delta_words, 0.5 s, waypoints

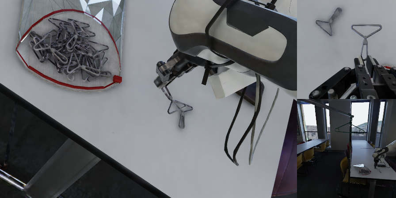R 363 615 448, 1 100 0, -81 0 -59, 12. Camera 696, 41 76 50, 88 -47 0

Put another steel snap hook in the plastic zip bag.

R left 145 down 1 away 50 tipaway 5 cw 26 tipleft 2 close 12
